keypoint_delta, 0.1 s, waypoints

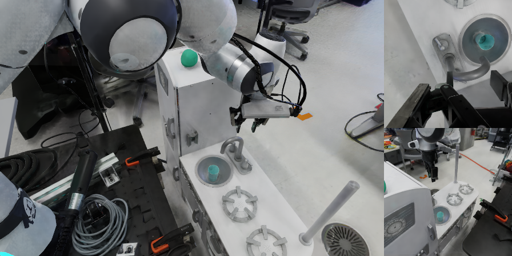R 191 620 591, -4 100 0, -100 -4 -7, 52. Camera 874, 0 72 69, 100 0 0

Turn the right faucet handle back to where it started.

R536580480512498506504502494
